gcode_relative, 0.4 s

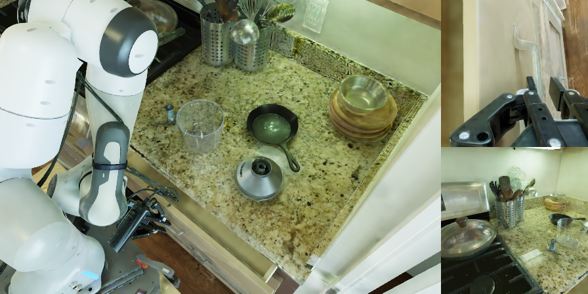R 228 -48 -109, 45 -47 -75, -85 3 -53, 22. Camera 60 -422 852, 42 38 -83, 67 -74 0

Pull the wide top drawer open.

G91 G1 X0.1 Y0.3 Z0.2 A-0.1 B-0.1 C0.0 S22.2
